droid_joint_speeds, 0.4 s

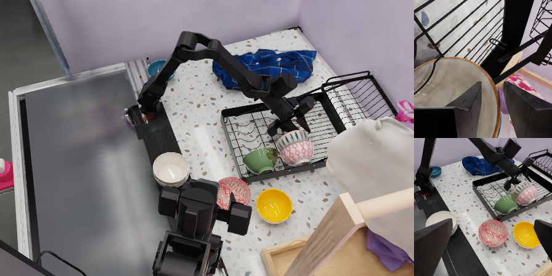R joints -8 25 84 -89 0 0, 35 -253 357, 50 70 -51, 82 -57 1, 83. L joints 18 121 76 13 19 -100, 453 -40 101, 51 -70 -50, 58 -15 80, 22. Camera -89 -564 1065, 19 53 -83, 94 -34 0

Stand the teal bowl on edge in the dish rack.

[0.00, 0.00, 0.00, 0.00, 0.00, 0.00, 0.03, 0.07, -0.12, -0.02, -0.12, 0.06, 0.04, 0.73]
